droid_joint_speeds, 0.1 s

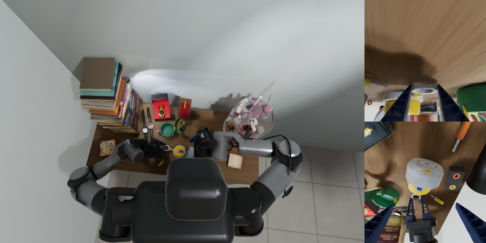R joints -62 -65 74 -132 -64 58 85, 257 -50 153, 6 39 -92, -100 1 -6, 100. L joints -22 54 -51 -104 65 39 -55, 302 103 17, 17 -54 -83, 95 31 -1, 39. Camera 70 10 1239, 32 -1 -95, 1 -100 1

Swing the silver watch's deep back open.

[-0.71, 1.00, -0.01, 0.69, -0.50, 0.88, -1.02, 0.00, 0.00, 0.00, 0.00, 0.00, 0.00, 0.00, 0.00, 0.74]
